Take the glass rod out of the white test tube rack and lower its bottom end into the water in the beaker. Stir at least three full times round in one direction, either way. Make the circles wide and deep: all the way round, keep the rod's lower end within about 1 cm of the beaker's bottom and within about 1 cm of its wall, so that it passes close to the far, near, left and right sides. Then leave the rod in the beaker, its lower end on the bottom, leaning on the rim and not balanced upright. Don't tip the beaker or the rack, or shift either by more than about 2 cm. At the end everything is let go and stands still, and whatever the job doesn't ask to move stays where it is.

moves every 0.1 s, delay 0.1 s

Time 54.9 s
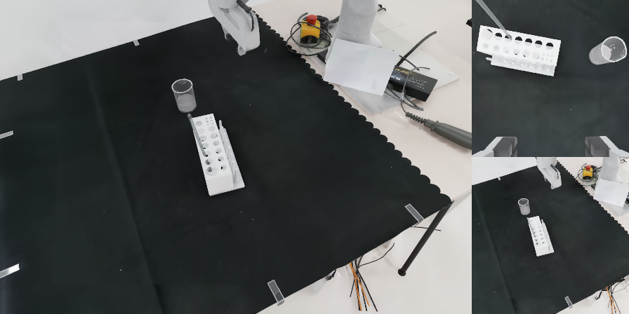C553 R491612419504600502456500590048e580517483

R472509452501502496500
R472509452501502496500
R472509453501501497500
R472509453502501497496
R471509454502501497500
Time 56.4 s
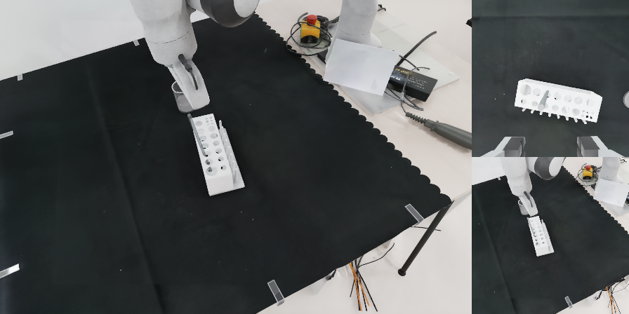C553 R467616380509600500456504590040e548536459

R492504487
R493505489
R493505489
R493505489
R495505491
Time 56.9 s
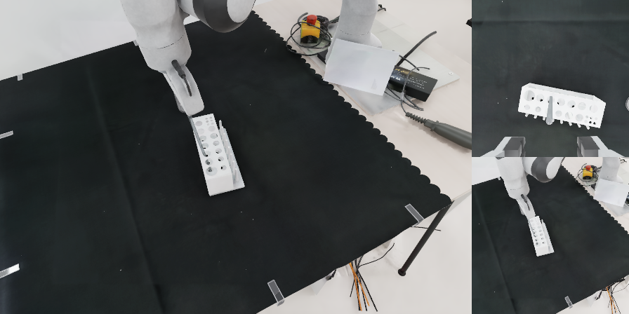C553 R464616377509600500456504590040e546540457

R497505493
R498504496
R499504497
R499503498
R499503497
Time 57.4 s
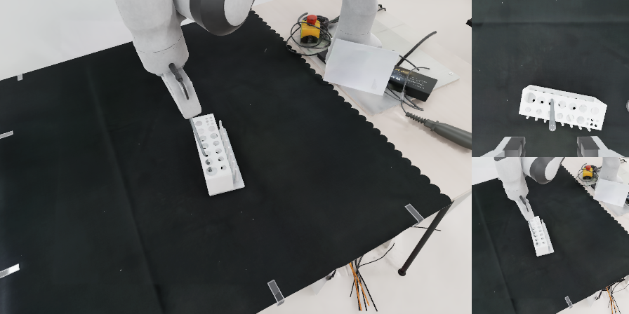C553 R463617375509600501456503590040e545542455

R500503497
R500502498
hold
hold
hold
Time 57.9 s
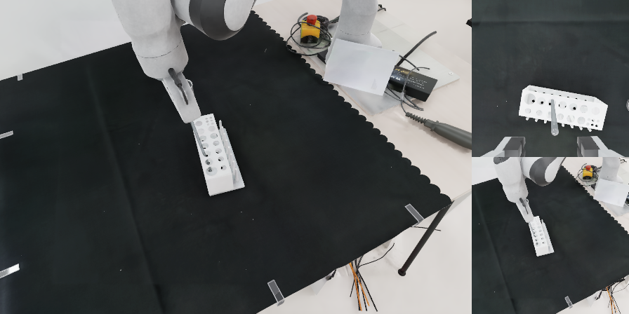C553 R463618374509600503457502590040e544543454

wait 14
R503512504500499500495
R505522506500499500495
R507528507
R505524506499499501505
R503521504
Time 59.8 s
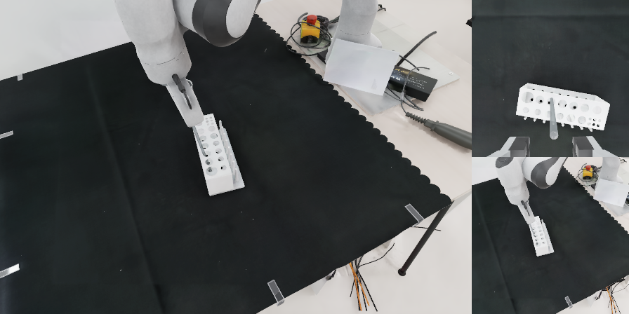C553 R465622375511599504457501590033e544543454

R501518503
R500516502
R500515502
R499514501
R498513501
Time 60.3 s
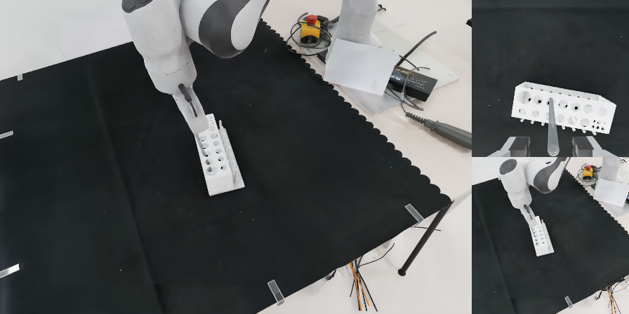C553 R466628376511599504457501590033e544543454

R498513500
R497513500
R497513500
R496511499
R496509499
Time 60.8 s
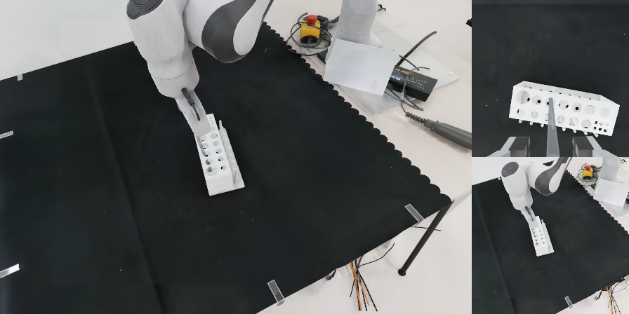C553 R467631377511599504457501590033e544543454

R495507499
R495507499
R495507499
R495507498
R496506499
R497505499
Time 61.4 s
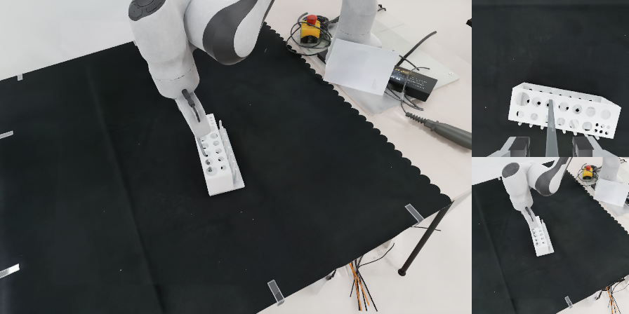C553 R466632377510599503457502590033e544543454

R498503499
hold
hold
hold
hold
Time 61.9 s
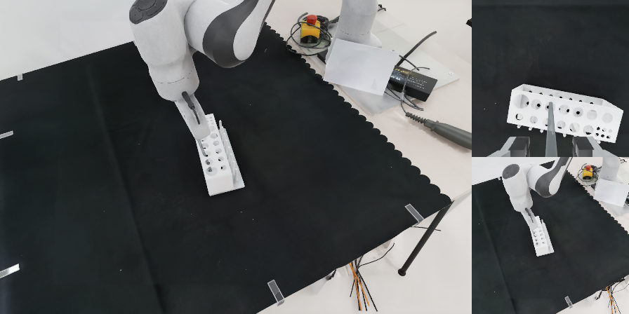C553 R466633377509600502456502590033e543544454

hold
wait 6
R500499500501501500468
R500499500501501500468
R500500500501501500483
R501500500501500500493
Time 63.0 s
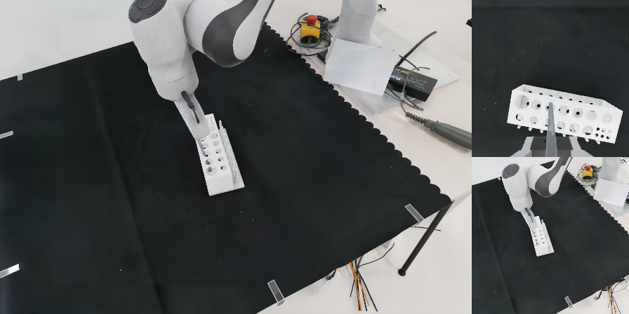C553 R466633376509600502456502590007e543544454

R501500500501500500493
R501500500501500500494
R503490501500500501494
R506479502500501502494
R508461503500501504494
R511444504499501504494
R513430506499501505494
R515423508499501505494
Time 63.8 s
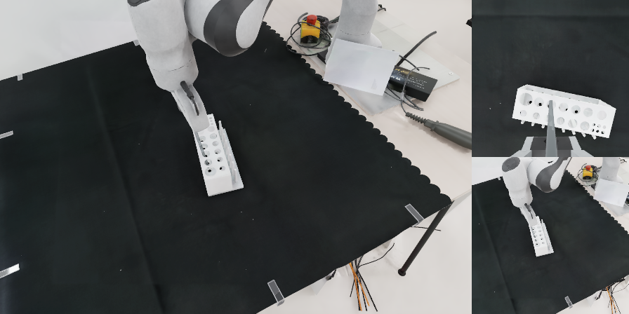C553 R466624376506600501456502590007e546540456

R510433525500501505494
R505446541500501504494
R499470552500501503494
R495490558
R495502558
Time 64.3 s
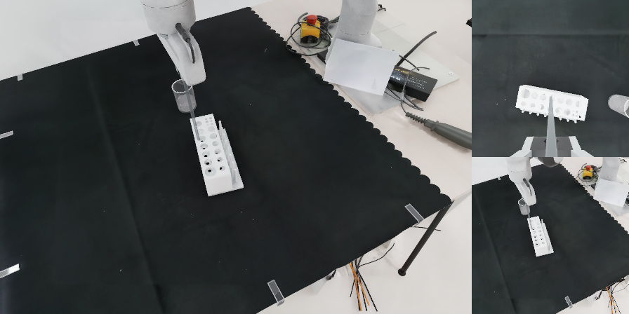C553 R465601384500600500457500590007e554531463

R494507555
R494506551
R495504549
R496502548
R496501549
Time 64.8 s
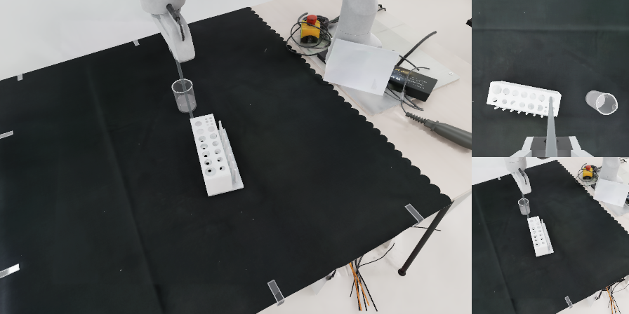C553 R458603404500600503457497590007e555528469

R496501548497500500494
R496501548496500500494
R496501547496499500494
R496502546496499500494
R496502545496499499494
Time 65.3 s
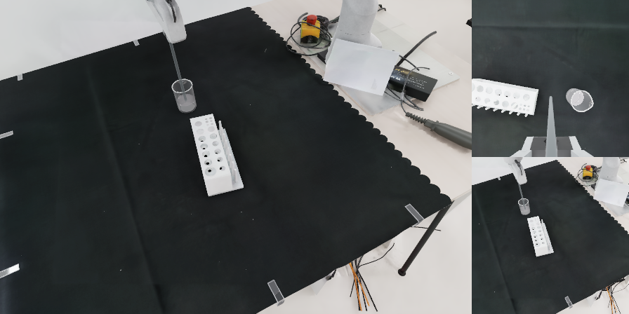C553 R452603422500600504457496590007e556526474

R497502543495500499494
R498502538495500500494
R500501530495500500494
R503501524495499500494
R504500519495499500494
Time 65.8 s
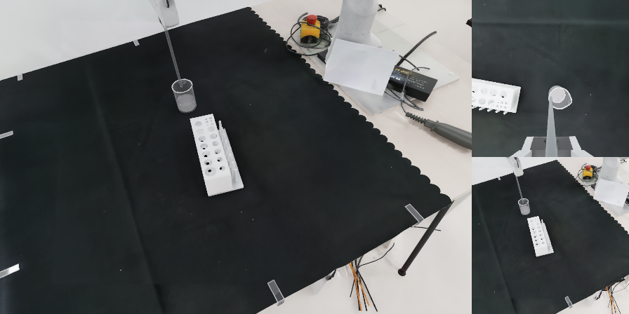C553 R447604437500600504457496590007e556525478

R505500516495499500494
R505500514495500500494
R506500512495500501494
R507500510495500501494
R507501509495499500494
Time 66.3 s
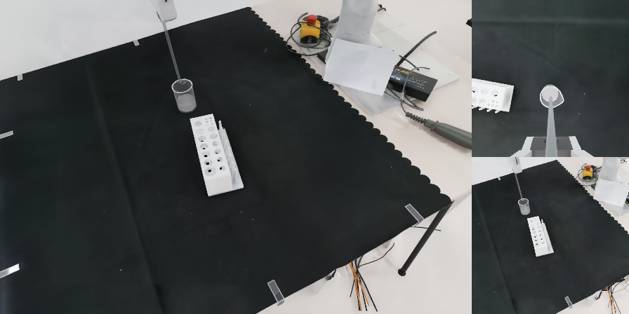C553 R445604443501600504457496590007e556525479

R507500509495499500494
R507500509495499500494
R507500506495500500494
R508500503495500500494
R509500501495500500494
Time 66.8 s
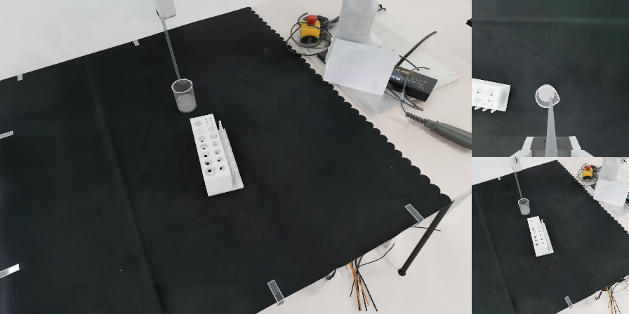C553 R445604446501600504457496590007e556525480

R509500500495499500494
R509500500495499500494
R509500501497500501494
R507500501
R505500500
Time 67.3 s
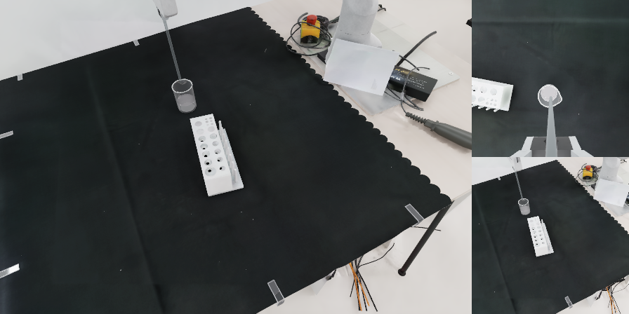C553 R446605447500600501457499590007e557524481

R503500499
hold
R498501498
R497501499
R497501499
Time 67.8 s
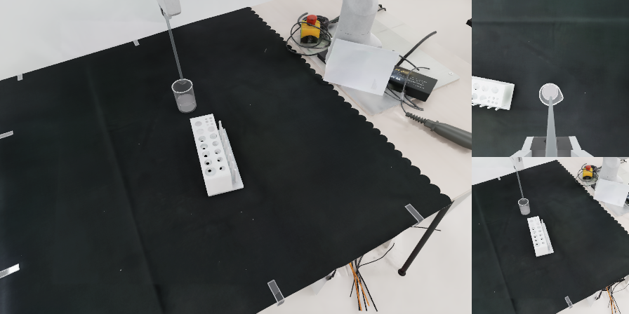C553 R448604447500600500457500590007e559523482

R497501500
R497501499
R497501499
R497501499
R497501499
R497501499
R497501499
R497501499
R497500499
R498500499
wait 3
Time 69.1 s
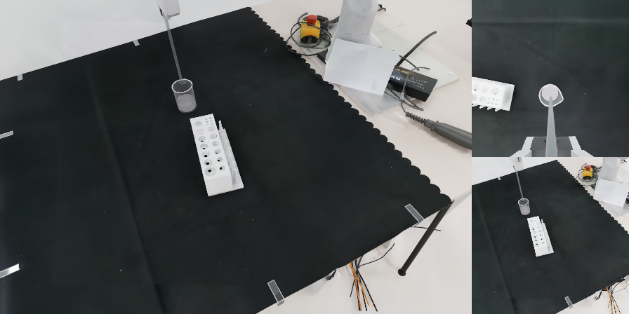C553 R447605446500600500457500590007e558524481

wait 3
R501515500
R500530499
R500539499
R503548502
R506550504
R508550507
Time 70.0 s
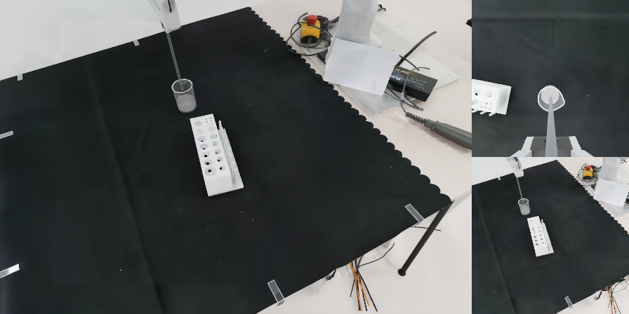C553 R446615446500600501457500590007e554526480

R501543512
R492536517
R482524508
R474515498
R481506483499497501494
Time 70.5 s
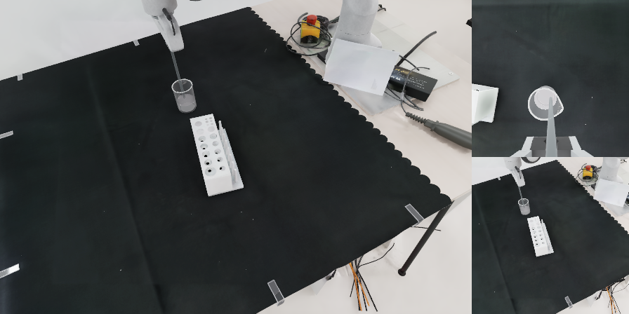C553 R444630449501600501459499591007e549529479

R490501473499497501494
R511499473
R528497477
R539497492
R547497507
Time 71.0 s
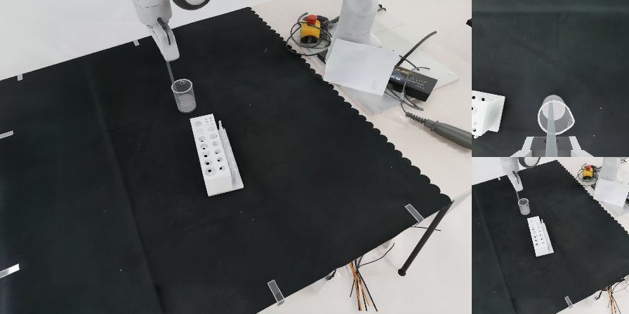C553 R443632441500600500457500590007e546531477

R541496523
R533496534
R514497537
R496498536
R479498524
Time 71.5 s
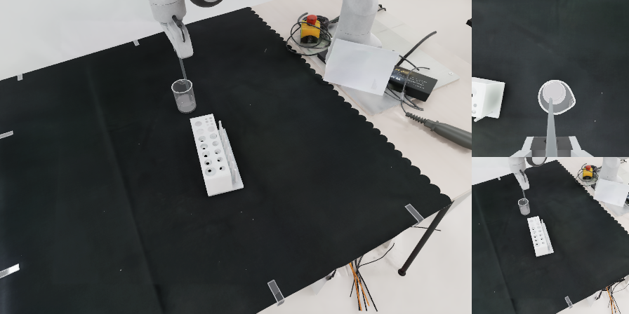C553 R450632447501600501458500591007e551528479

R468498511
R467498492
R470500478
R487501471
R502500466
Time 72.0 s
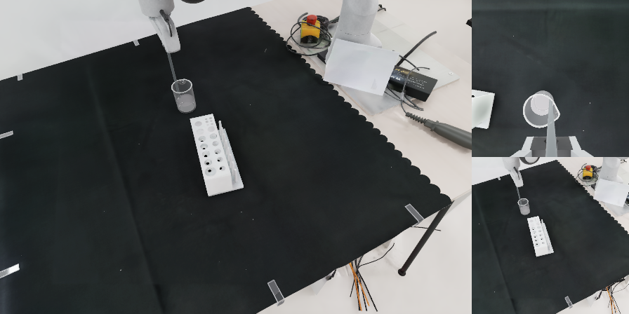C553 R441631449499600500458499591007e547530479

R522498473
R536496482
R543496501
R547495517
R537495530
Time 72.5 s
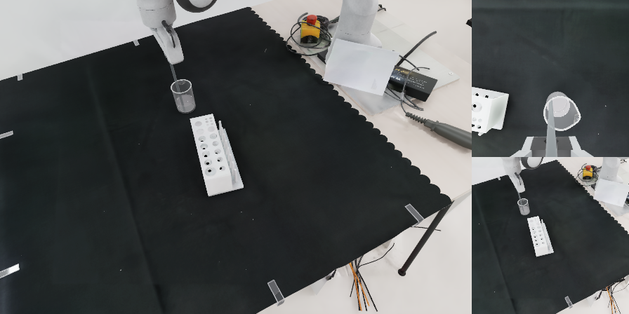C553 R446632440501600500456500590007e547531476

R525496537
R504497536
R487499532
R474499517
R465499502499498501494
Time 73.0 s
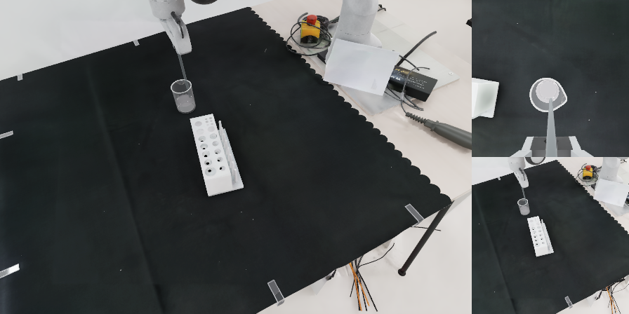C553 R449632450501600501459499591007e551528479

R468499484
R475501473
R495501469499497499494
R512499468
R530497478
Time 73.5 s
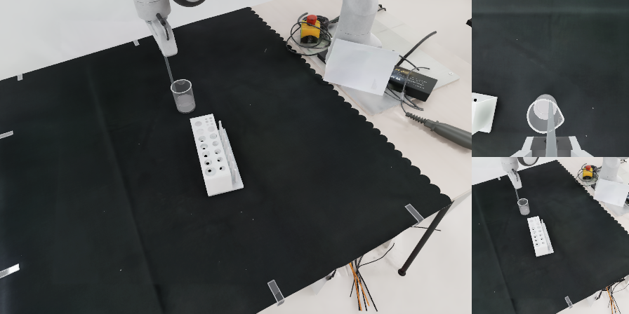C553 R440631445499600500457499590007e546531478

R542495489
R545496509
R545495523
R530495533
R516497538
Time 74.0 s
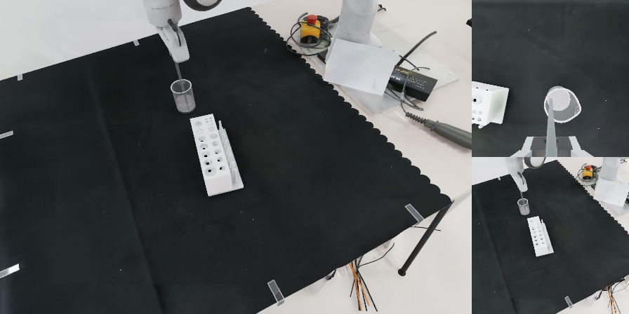C553 R449632442501600500457500590007e549529477

R495498533
R479499526
R471498509
R465499493
R473500478
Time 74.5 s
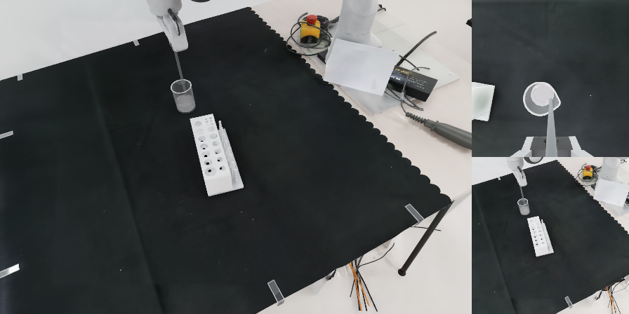C553 R445631451499600500458499591007e550528480

R484501469
R504500468
R521498470
R536496484
R545496498
